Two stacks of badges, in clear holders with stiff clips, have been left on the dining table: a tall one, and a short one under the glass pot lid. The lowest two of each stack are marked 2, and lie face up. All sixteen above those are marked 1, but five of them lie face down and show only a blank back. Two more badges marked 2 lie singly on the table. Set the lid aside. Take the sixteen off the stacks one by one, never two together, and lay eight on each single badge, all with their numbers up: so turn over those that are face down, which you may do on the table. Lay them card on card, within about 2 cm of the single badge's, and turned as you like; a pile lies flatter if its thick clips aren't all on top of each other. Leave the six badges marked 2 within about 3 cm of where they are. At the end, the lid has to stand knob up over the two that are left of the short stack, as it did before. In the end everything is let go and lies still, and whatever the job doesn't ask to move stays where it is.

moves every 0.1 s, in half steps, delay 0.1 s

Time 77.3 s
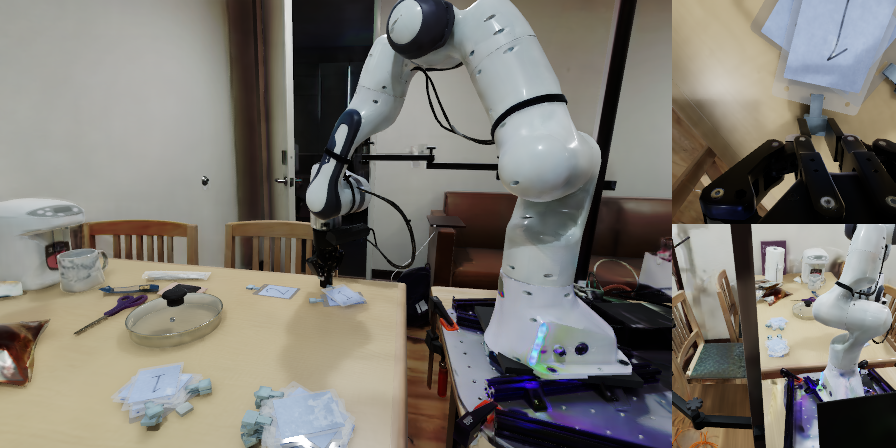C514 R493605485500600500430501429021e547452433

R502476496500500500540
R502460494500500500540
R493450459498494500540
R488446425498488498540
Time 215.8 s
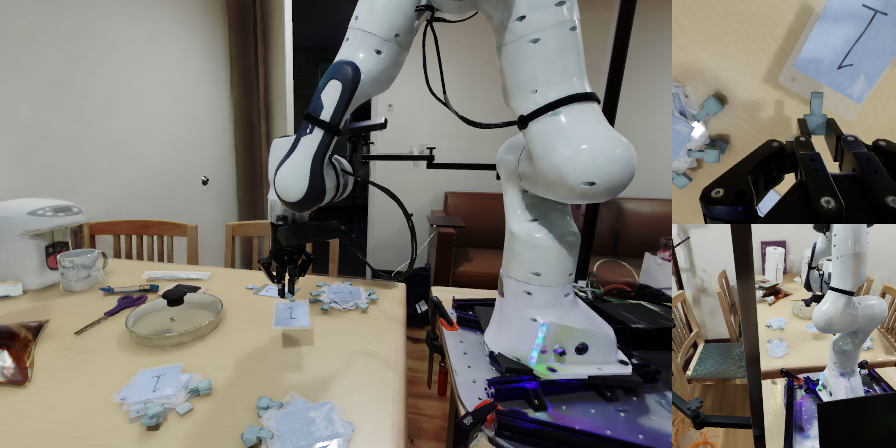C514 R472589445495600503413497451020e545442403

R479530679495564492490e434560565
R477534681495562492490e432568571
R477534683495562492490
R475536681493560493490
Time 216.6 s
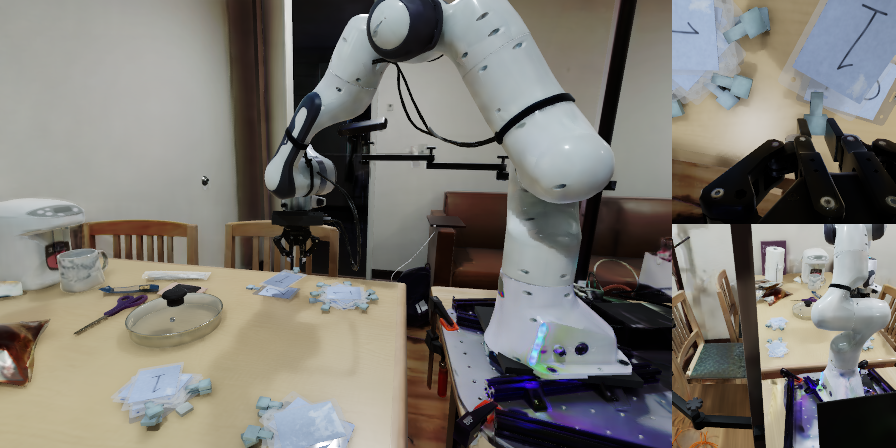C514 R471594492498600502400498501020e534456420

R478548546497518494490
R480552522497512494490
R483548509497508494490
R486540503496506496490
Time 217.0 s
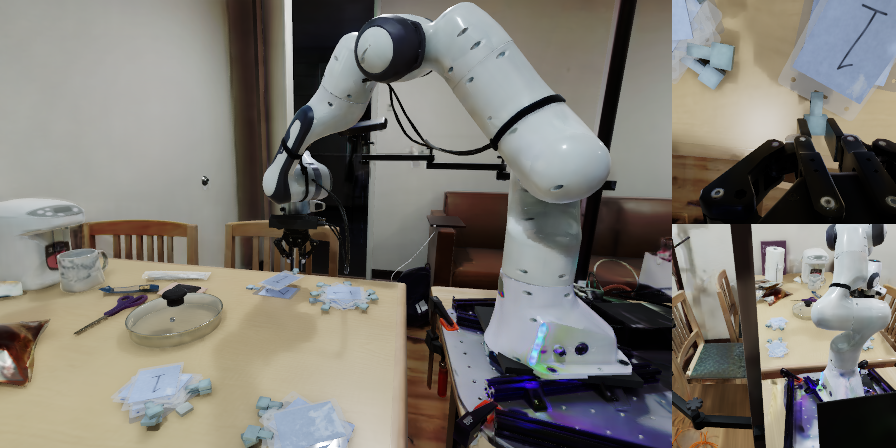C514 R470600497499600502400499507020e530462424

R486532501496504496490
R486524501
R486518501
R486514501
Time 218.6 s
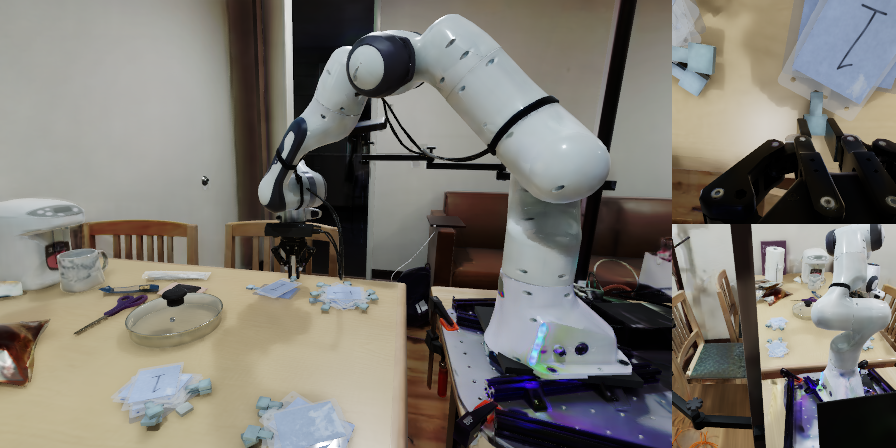C514 R468604498501600500400501509020e527467425

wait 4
R502496498500500500540
R502496498500500500540
R502478496500500500540
R502462496500500500540
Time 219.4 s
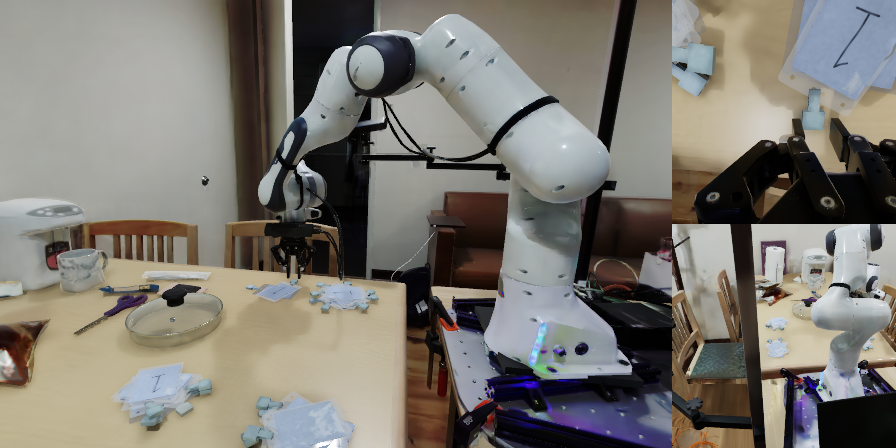C514 R468604498501600500400501509043e527466425

R505450462500488500540
R510446429500478500540
R518456379500462498532
R523466341502450498523
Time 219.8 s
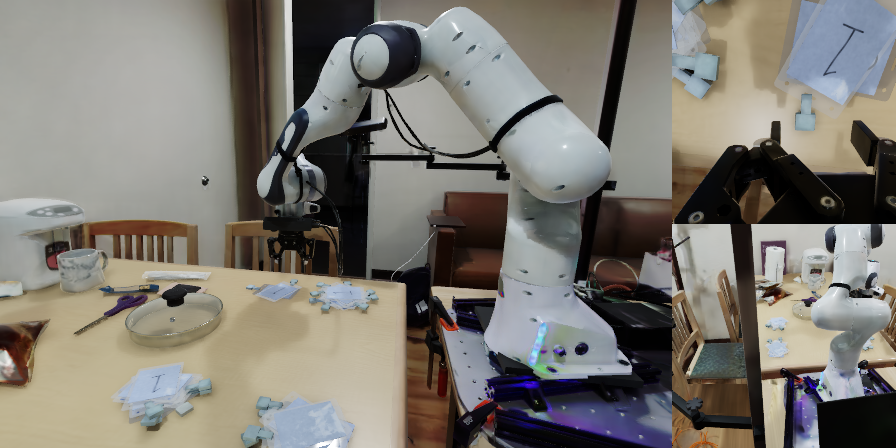C514 R467598488500600498400500500079e530460420

R525474319504442498514
R528476314506438501505
R532476314506436502500
R533476320506434502500
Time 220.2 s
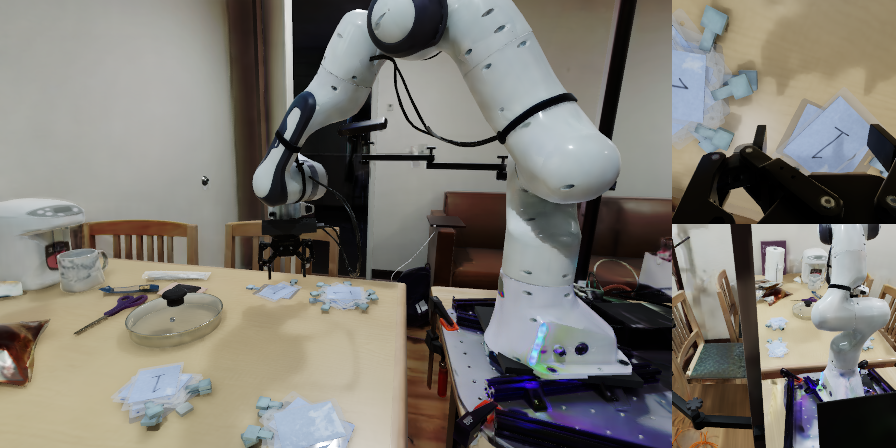C514 R467596463502600497403501476088e534452412

R533474324506434504500
R530474328506434504500
R528474330505432506500
R526476330505432506500
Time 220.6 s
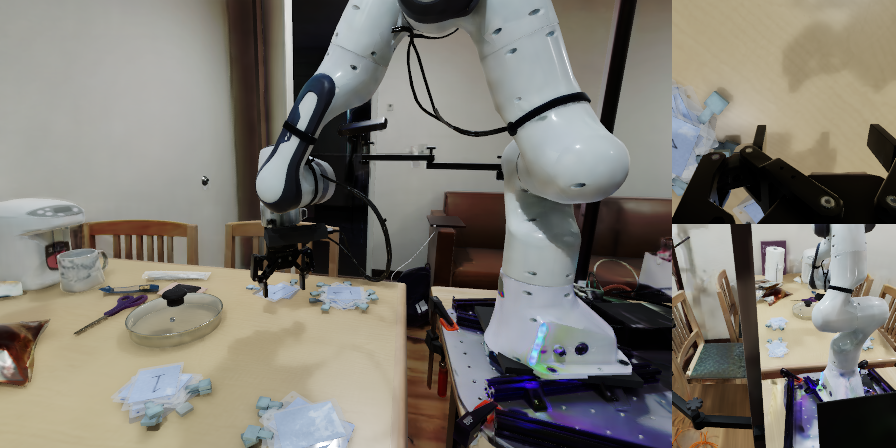C514 R470594435503600497415501448088e541445403

R524476331505430506500
R522476331505428506500
R518476331505426506500
R516478333503424508500
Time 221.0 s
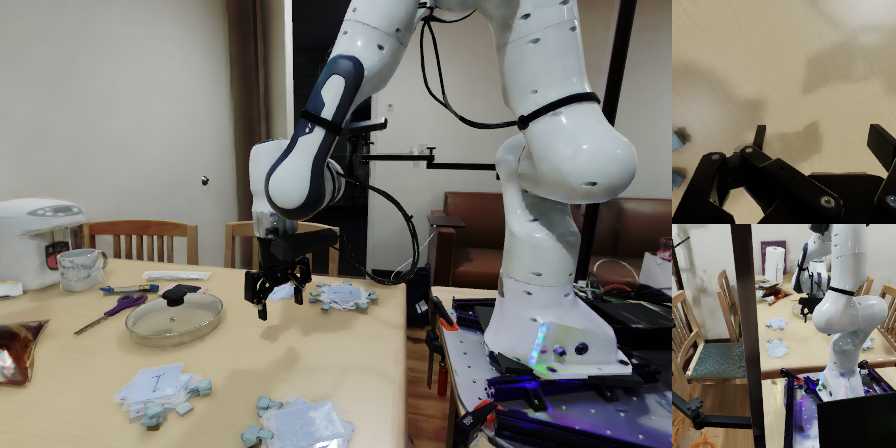C514 R473592408504600498437501422088e547440395

R514478333503424508500
R512480334501424508500
R512480336501426508500
R510482338501426508500
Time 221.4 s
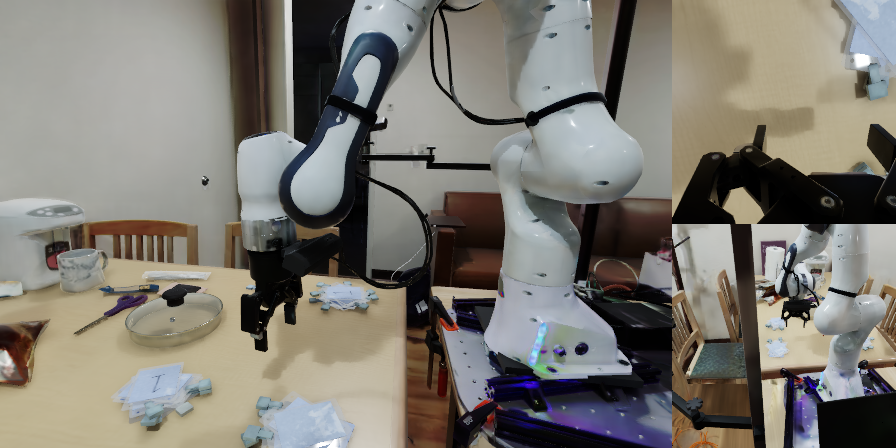C514 R475589381503600499469500405088e551438389

R508484360501434506500
R504486378501440506500
R499488414501454506500
R493490439504464504500
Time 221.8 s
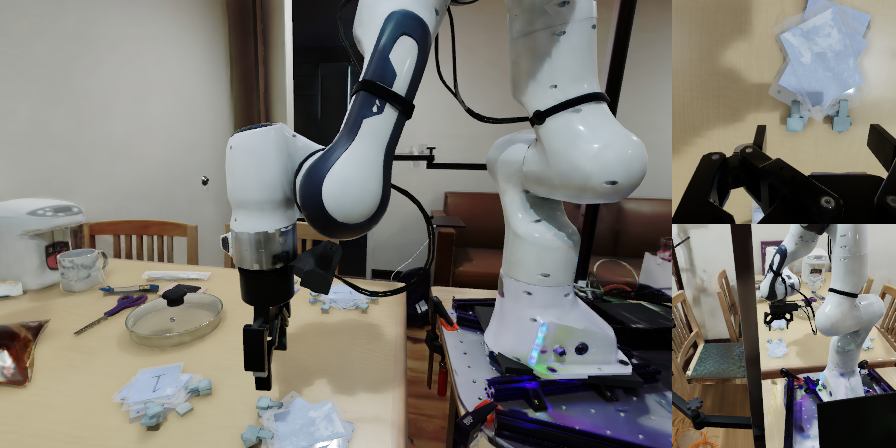C514 R478587359502600499497499400088e552437384

R490494471504478504500
R489496489504486502500
R490498499502490502500
R490498501502492502500
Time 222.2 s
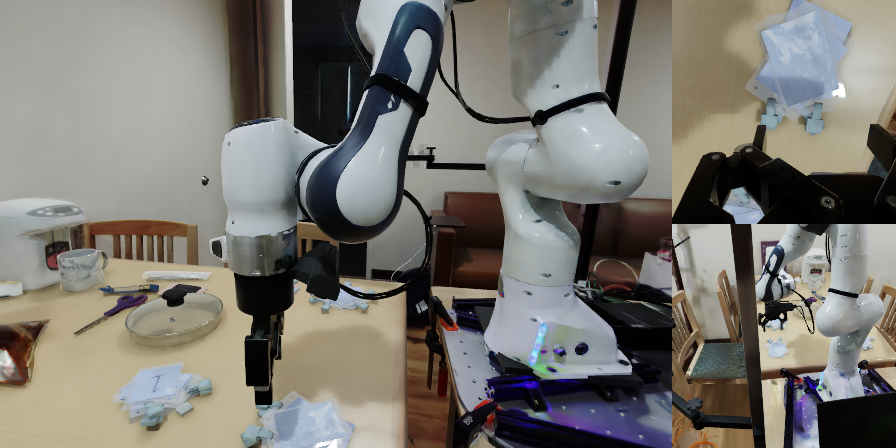C514 R478587356501600499504499400088e553437383

R492498501502492502500
R492498501502494502500
R492500501502494502500
R494500501
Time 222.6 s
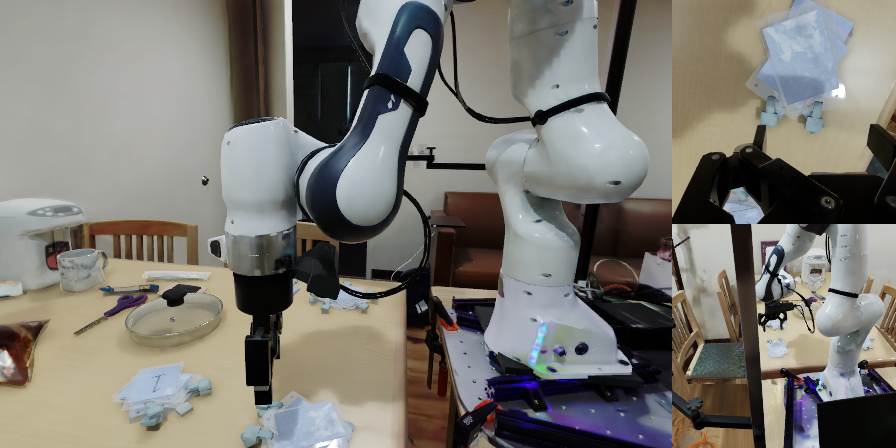C514 R477586355500600499506499400088e553437383

R496500502
hold
hold
hold
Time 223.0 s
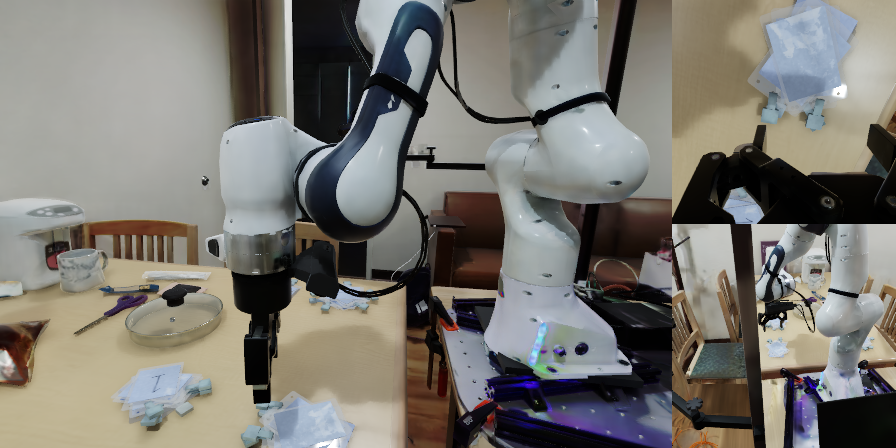C514 R477586356500600500507500400088e553437383

hold
R492518495502508502460
R483536491502516504460
R471560484503528508460
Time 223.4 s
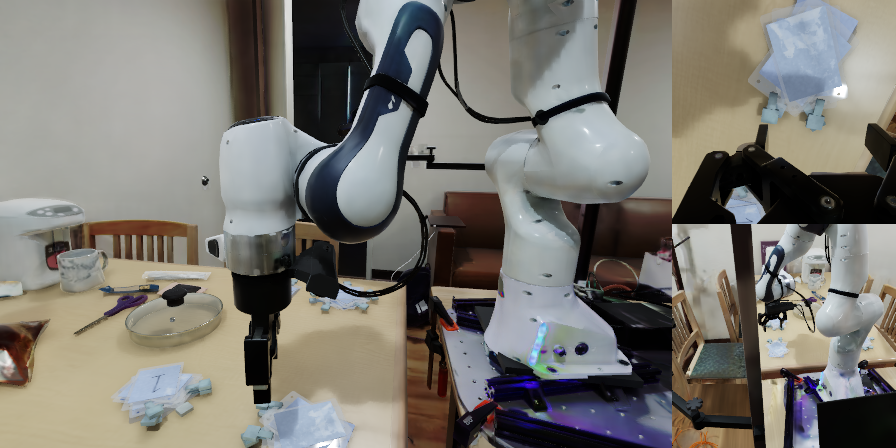C514 R476587356500600501506501400076e551439382

R462582477503536512460
R466580479501532510467
R471572482499526508476
R477556488499516506486
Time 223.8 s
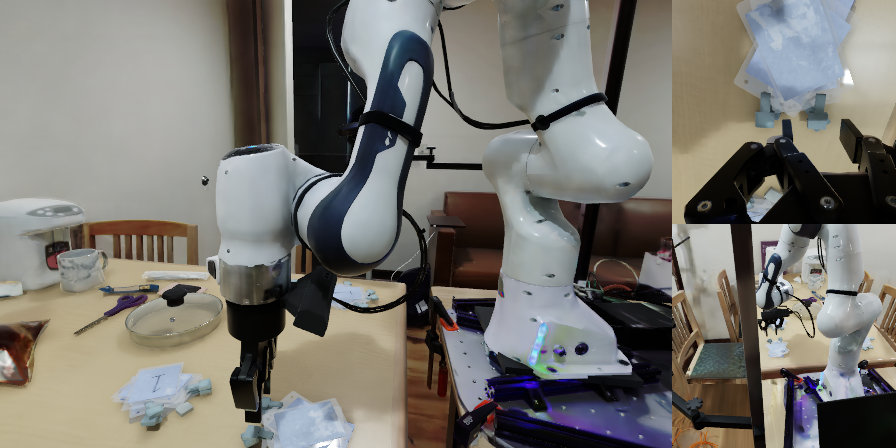C514 R473597354496600503492503400038e545443378

R481542492499512506495
R484526495500508504500
R491518493498506504500
R493512493498506504500
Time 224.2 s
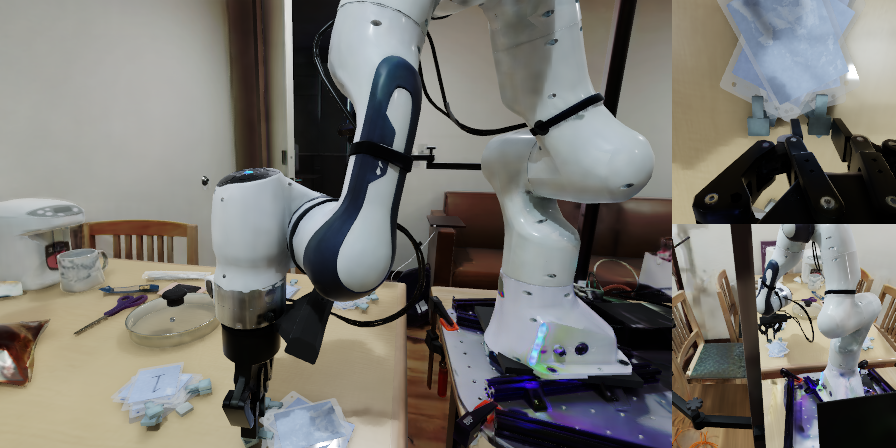C514 R471601354496600504490503401033e541446376

R495510494498506504500
R494510496498506504500
R494510496498504504500
R495508494498504504500
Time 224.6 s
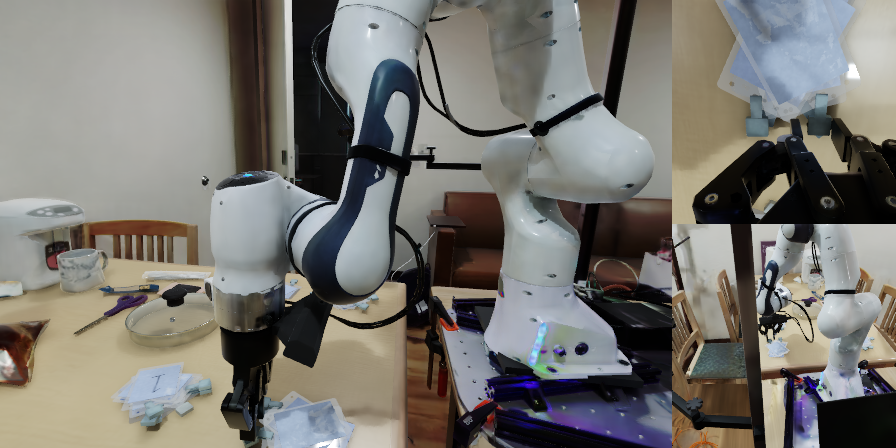C514 R471602353495600504490503401033e540447375

R497508494
R497506494498504504500
R497506494498504504500
R498506496
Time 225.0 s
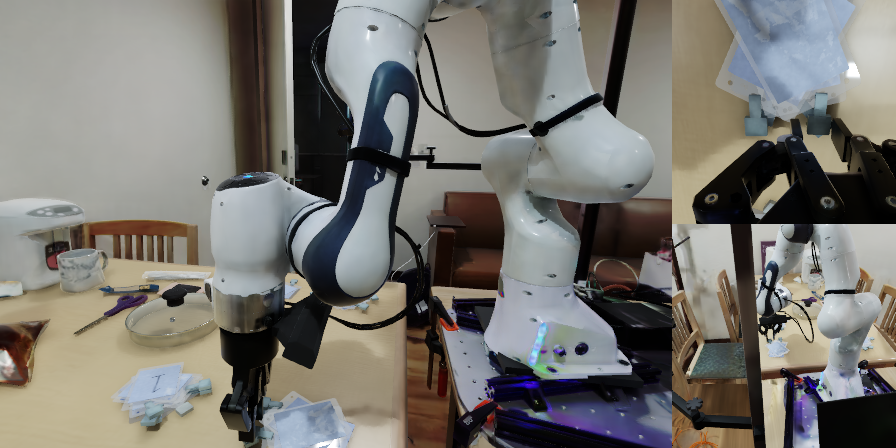C514 R470602353494600503489502401033e539447375

R500504498
hold
hold
hold
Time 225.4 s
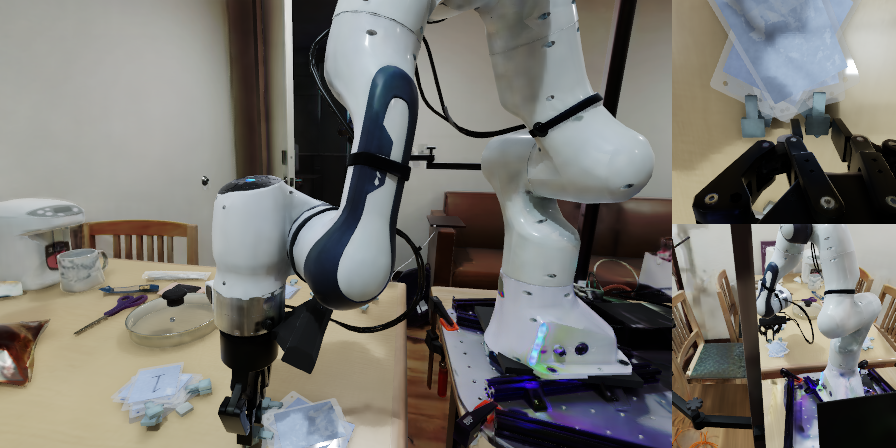C514 R470603353494600503488502401033e539448375

hold
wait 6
R502498500500500500467
R502498500500500500467
R502498500500500500470
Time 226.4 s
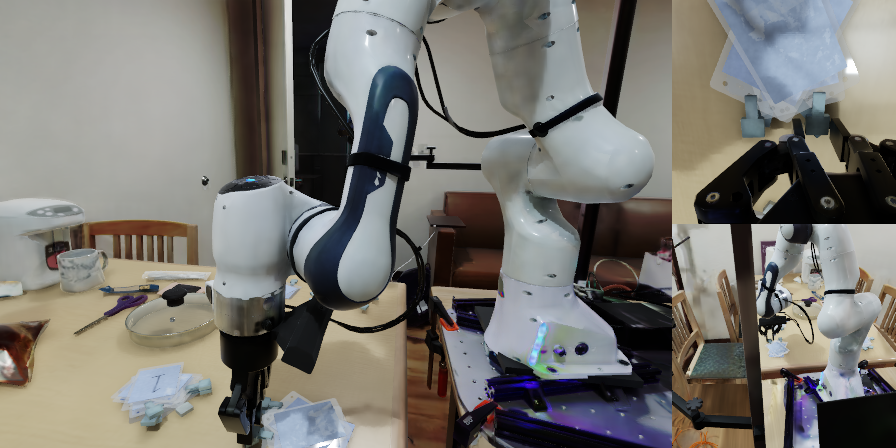C514 R470603353494600503488502401021e539448375

R502498500500500500479
R502498500500500500480
R502498500500500500480
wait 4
R496490500
R490484499
R480484502
R470488503
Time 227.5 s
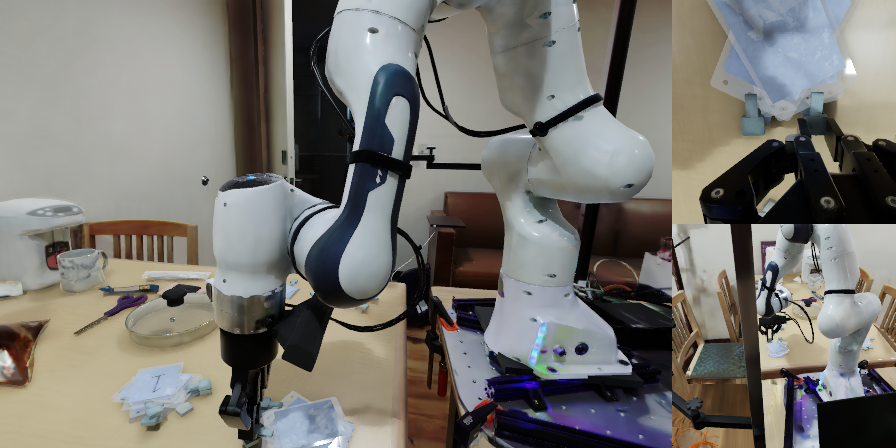C514 R470602353493600502488501401020e539447375

R473500506
R477512506
R486514505
R488516503502498494490
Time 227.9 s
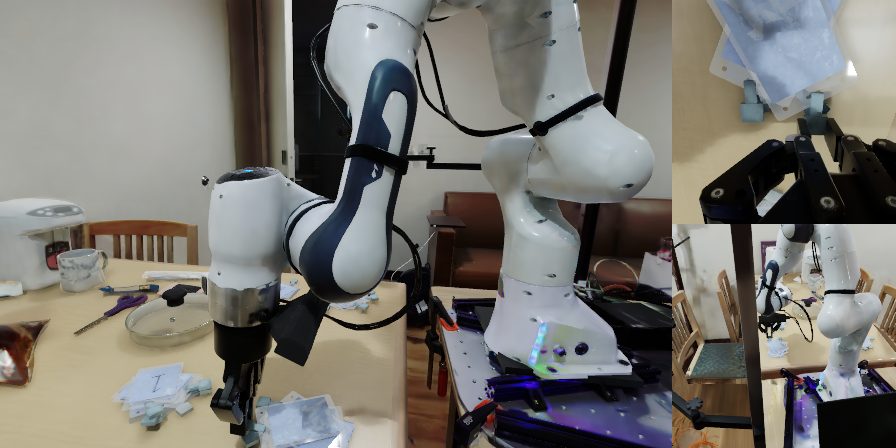C514 R467600353491600502487501401020e540447376

R488516503502498494490
R488516503502498494490
R490516503502498494490
R490514503502498494490
R492512503
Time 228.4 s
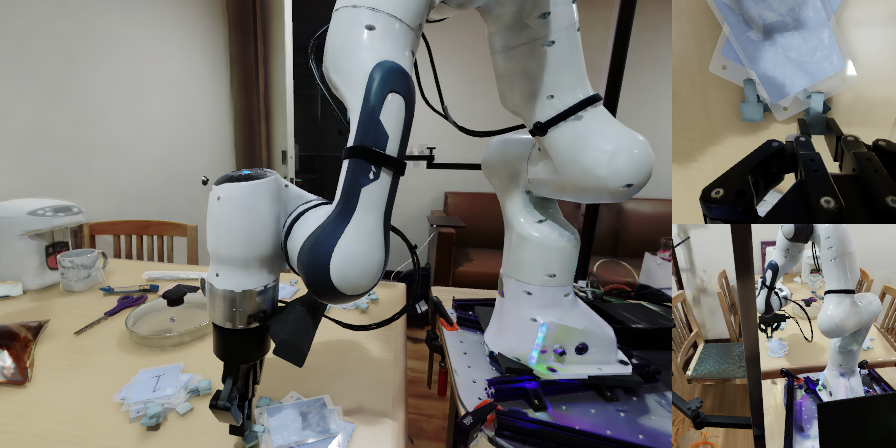C514 R467601353492600503487502401020e539448376

R494510501
R496506502
hold
hold
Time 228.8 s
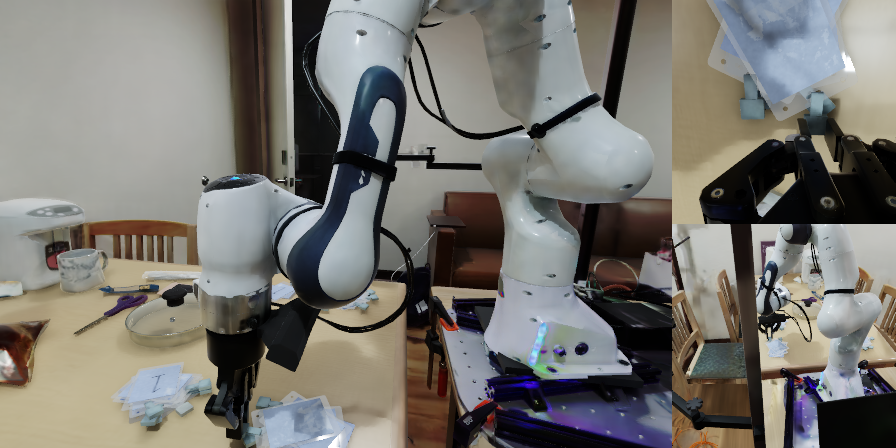C514 R466603354494600503488503401020e537449375

R504496498
R504496498
R504496498
R504496500
R504496500
R504496500
R504496500
R498498500497502494514
R494502501493502485513
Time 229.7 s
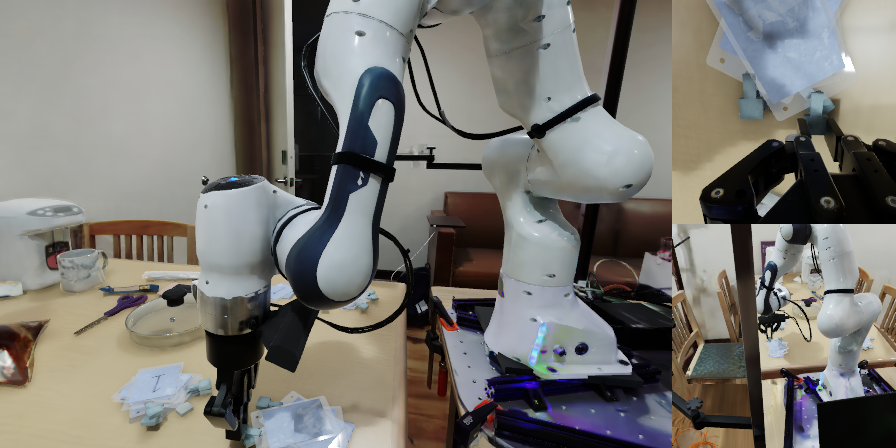C514 R466603353495600503488502401020e537449376

R492508501493500487513
R486516503495500492506
R488518501
R492520497
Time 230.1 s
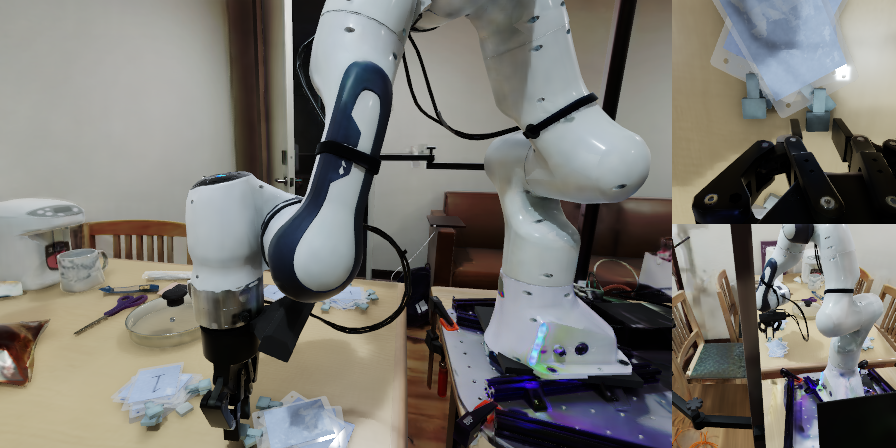C514 R466603354500600500487500401033e536449378

R493518493
R493514493
R490512495
R492510497
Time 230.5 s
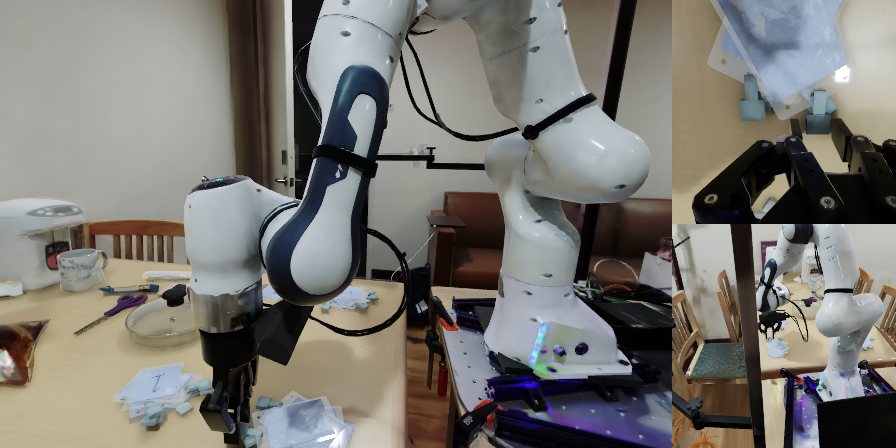C514 R466604353500600500488500401033e535450378

R494508499
R496504502
hold
hold
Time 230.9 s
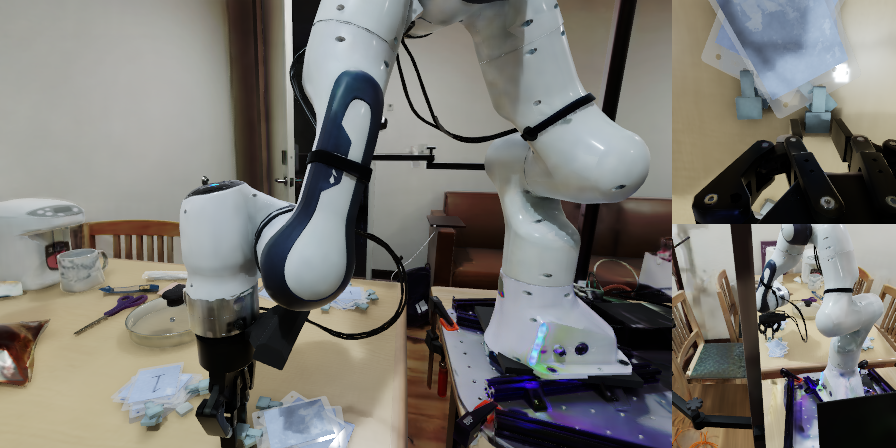C514 R465605353500600500488500401033e534451378

hold
hold
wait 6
R502498500500500500467
R502498500500500500467
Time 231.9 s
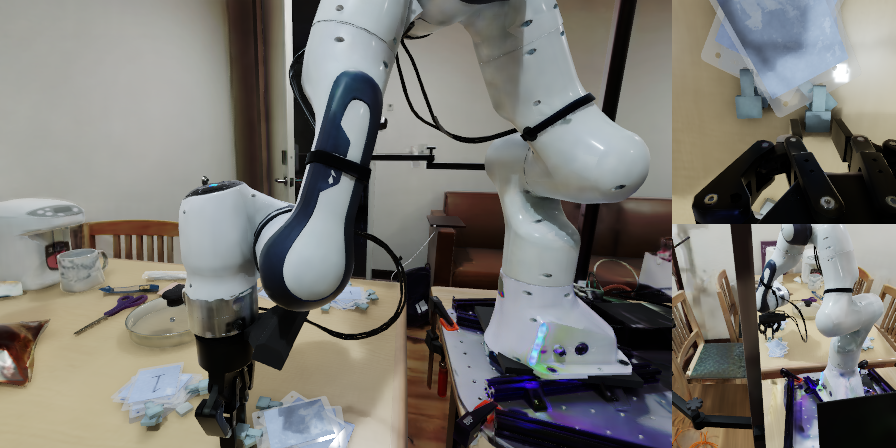C514 R464605353501600500488500401030e533451378

R502498500500500500470
R502498500500500500479
R502498500500500500479
R502498500500500500479
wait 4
R502478500
R504456500
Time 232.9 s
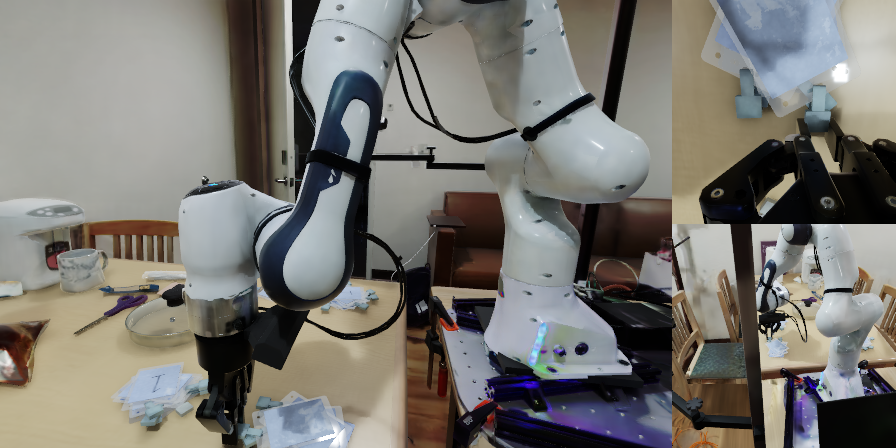C514 R464605353501600500488500401021e535450378

R511440515500478500490
R520432530500456502490
R534442555500426502490
R544454576502404502490
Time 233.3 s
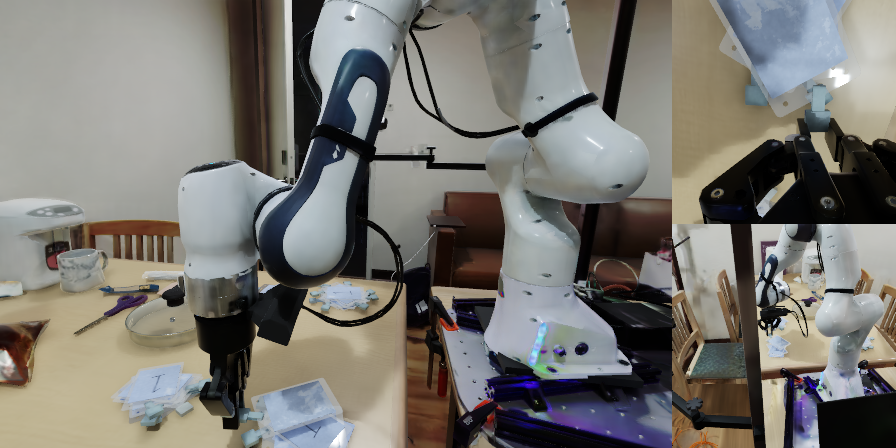C514 R466597355501600499505499400021e539446382

R553464589502386502490
R554470593502376502490
R554470593502372502490
R553468591502368504490
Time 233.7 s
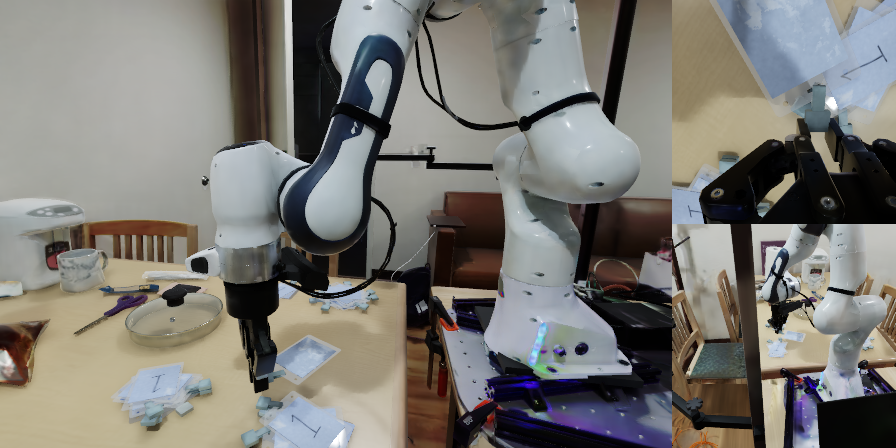C514 R473592368502600499559498420021e546441389

R551466591501368506490
R549464586501370506490
R535472563501404506490
R526470550494422505490
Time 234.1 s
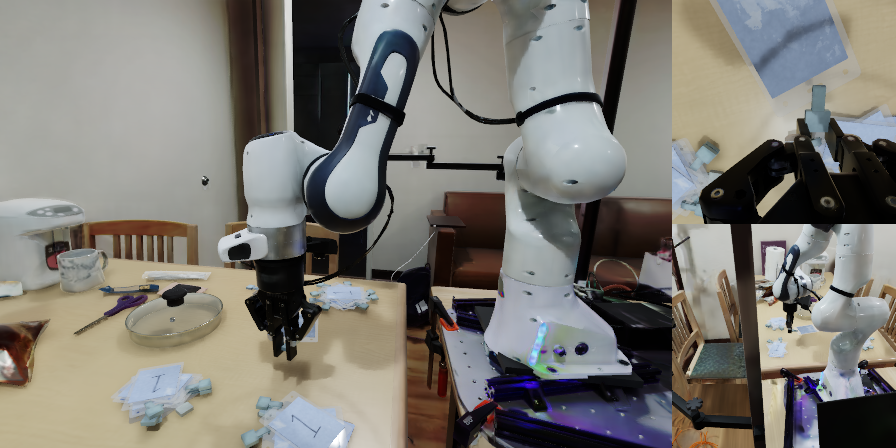C514 R481589381503600499595497469021e554436394

R517472534490442505490
R515468535482440502490
R513470533484448503490
R508460527466458499490
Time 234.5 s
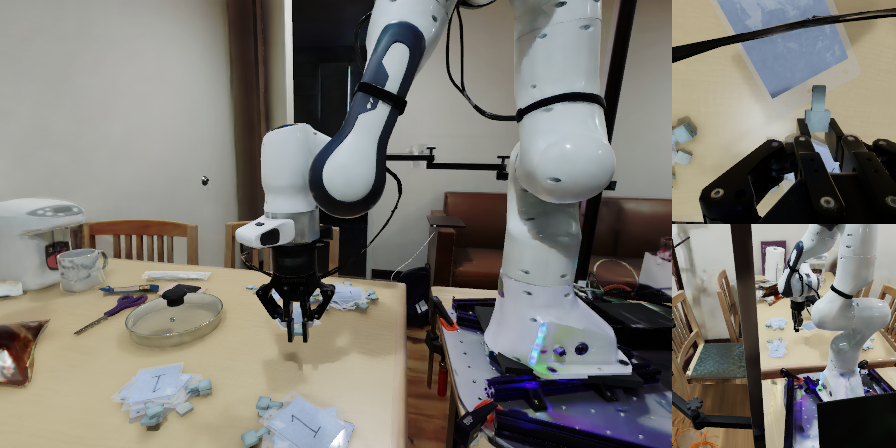C514 R485586386504600492600496499021e559434395

R501464514468474499490
R495452510448480496490
R486442505433488490490
R478434502417492485490
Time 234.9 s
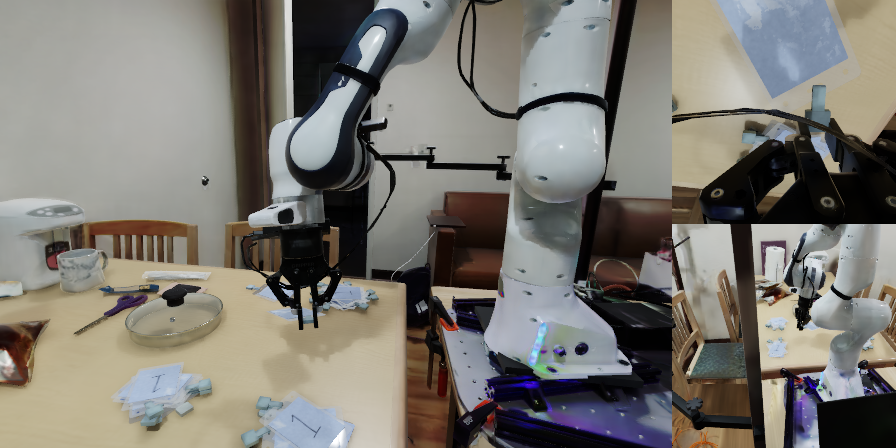C514 R490579387513593465599491514021e562433398

R469436505409498482490
R465448509405502480490
R465468509404502476490
R465482509404502474490
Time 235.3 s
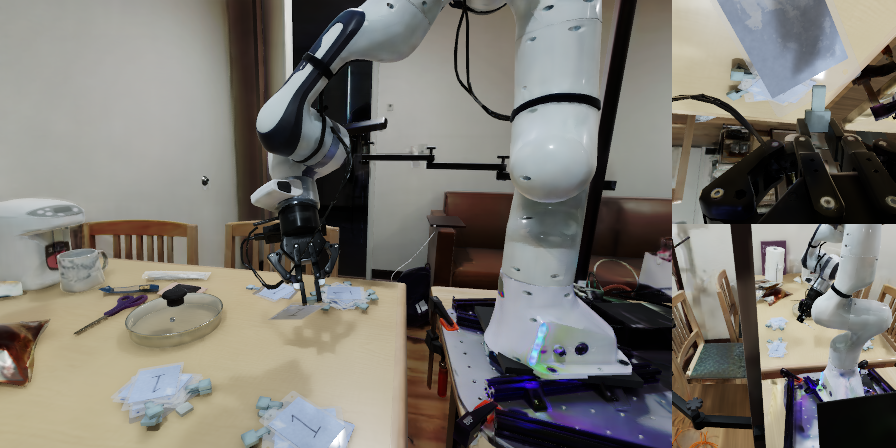C514 R490567386521570431598489519021e557437407

R465496511404502472490
R465502513404502472490
R467508515410502472490
R468514517416502475490
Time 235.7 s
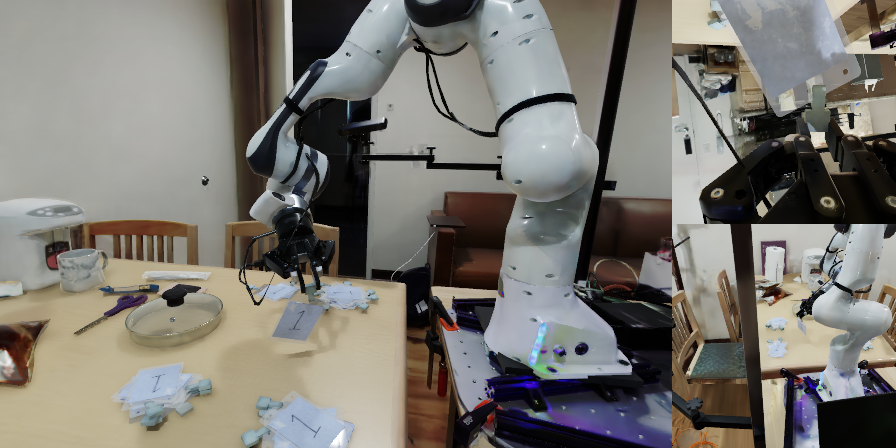C514 R489561385527527408596486525021e544451425

R469532530439502481490e432658615
R469548538459500487490e450640592
R468554549479498490490
R471554562491496493490
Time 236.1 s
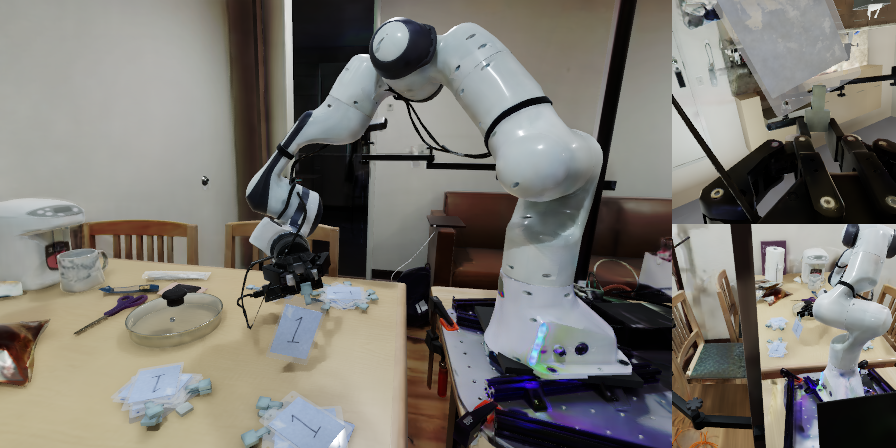C514 R486562388526497404596487526021e536467439

R474550570499492494490
R478548576502490494490
R481550579506490495490
R483552579507490493490
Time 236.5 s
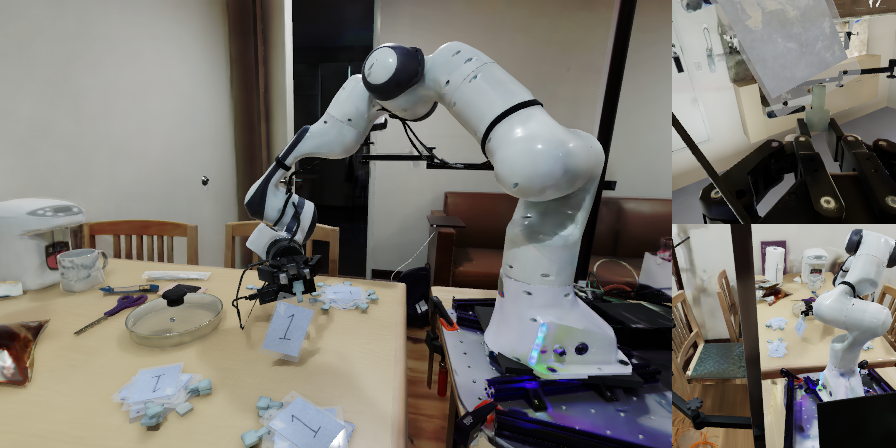C514 R482564396527494404596490528021e534476444

R483558579513488493490
R485562579516488495490
R485568579526486500490
R485568579532484503490
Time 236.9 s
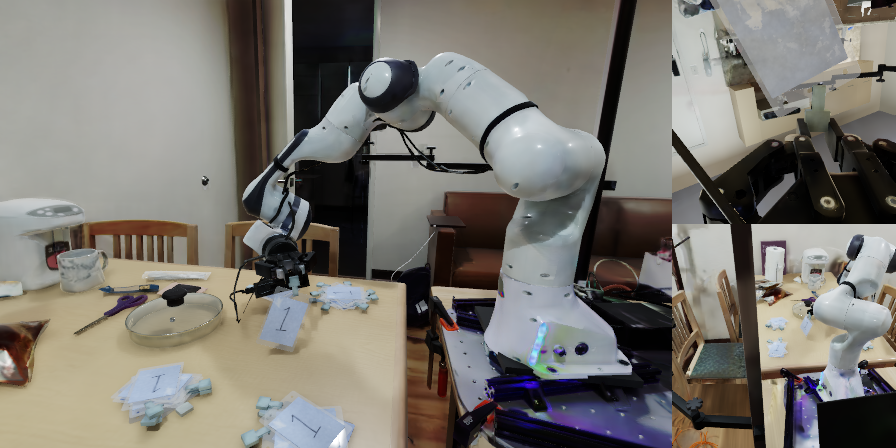C514 R480566406530499405595491530021e534480446

R486570571547484508490
R489570563559484511490
R489574557573484518490
R490578553584484523490
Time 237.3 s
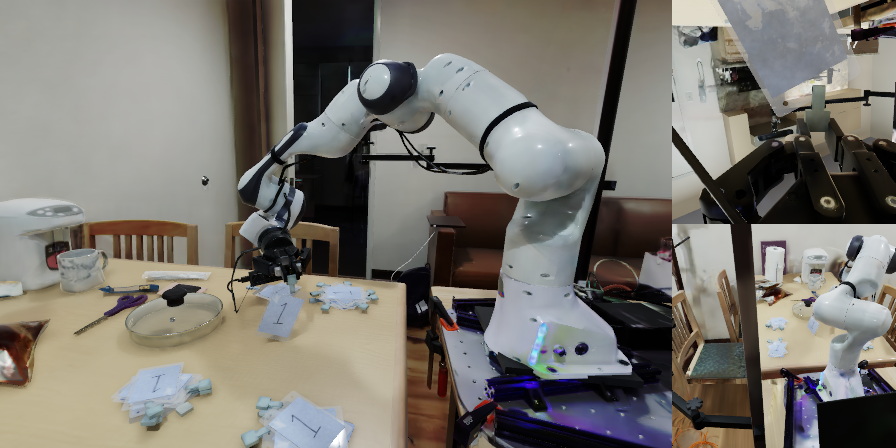C514 R477569414535517408593492535021e534477444

R491586555594484530490
R497596560598486532490
R502604566597488536490e533388418
R506612573597488538490e539398419
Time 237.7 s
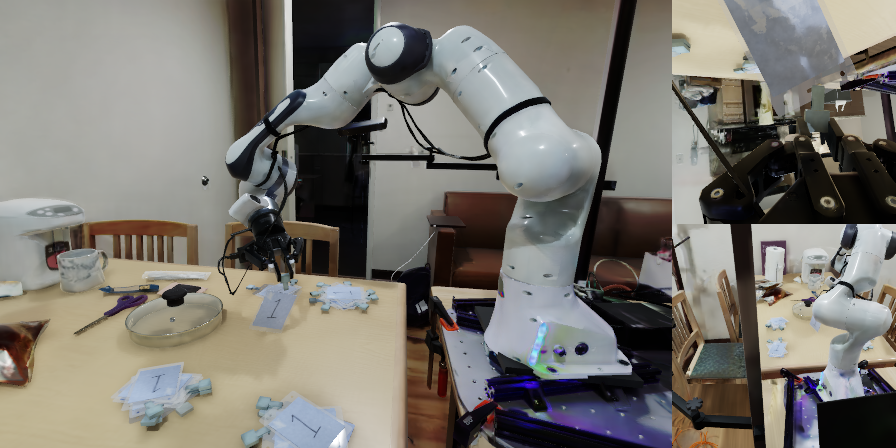C514 R474570416537550422592491538021e535465436

R500500500500500500490
R500500500500500500490
R500492496
R496500504
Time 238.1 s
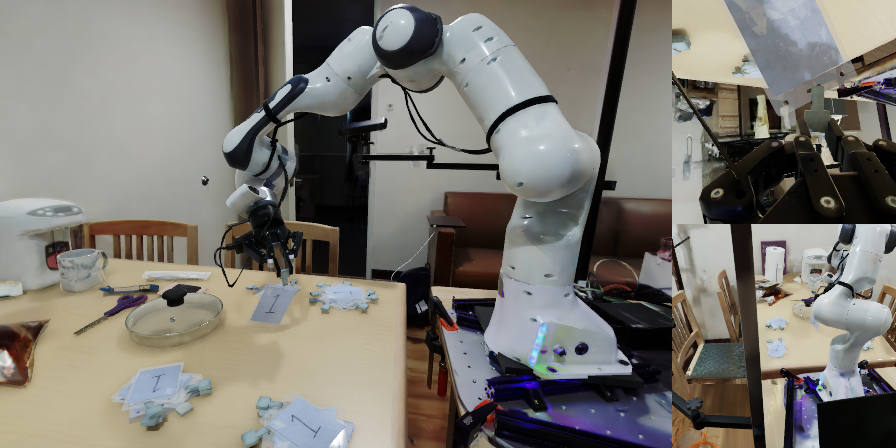C514 R475567414538549422591493540021e537461433

R493508509
R495512512
R495514514
R495516514
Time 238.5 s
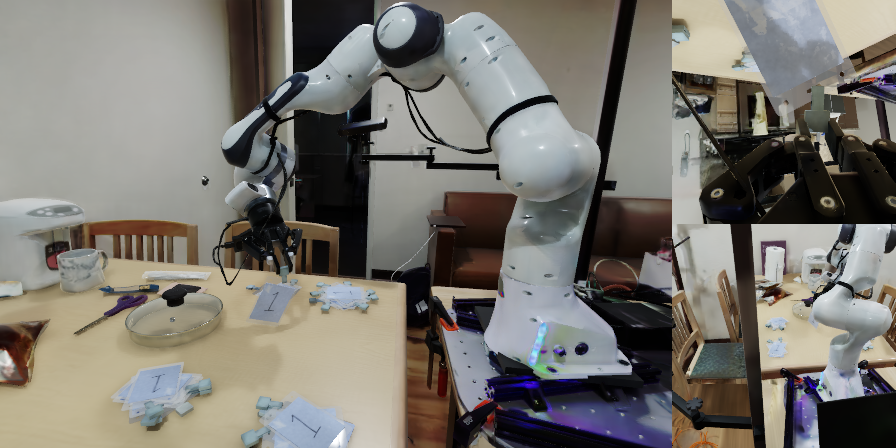C514 R475566413538549422591493540021e537460433

R495516512
R495516510
R493516507
R494516505
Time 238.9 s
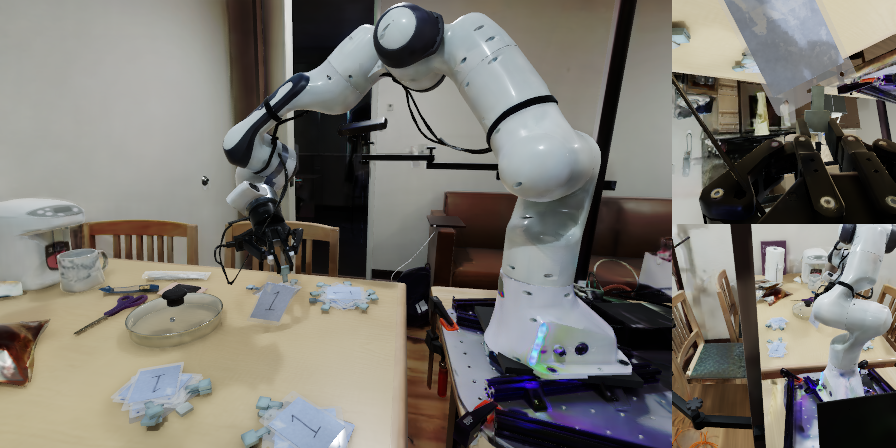C514 R475566415538549421592493539021e537461433

R494514503
R496510502
R498506502
hold
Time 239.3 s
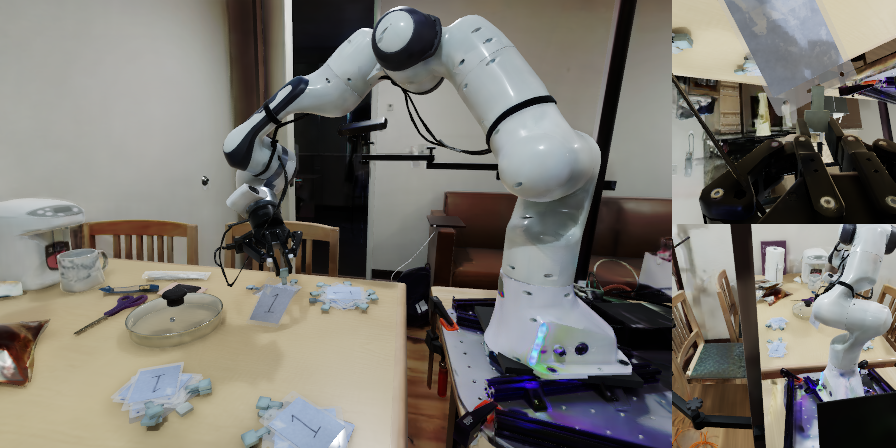C514 R474567415537549421592493539021e537462434

hold
hold
hold
hold
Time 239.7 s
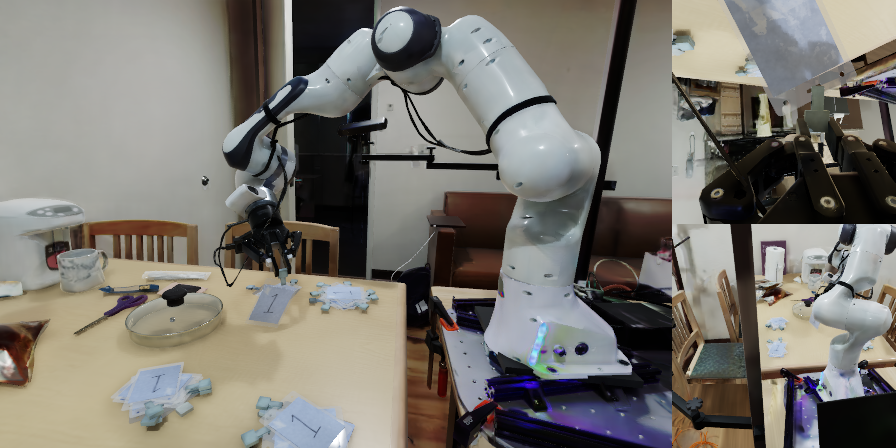C514 R474568415537550421592492539021e537462434

hold
hold
hold
hold
